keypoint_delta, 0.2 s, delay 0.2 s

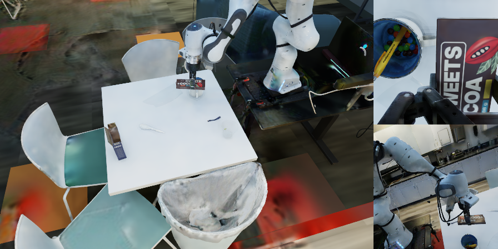R 37 901 1041, 0 100 0, -7 0 -100, 64. Camera 1058, 0 77 64, 100 0 0

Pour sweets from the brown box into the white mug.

R465514439496500459507499538
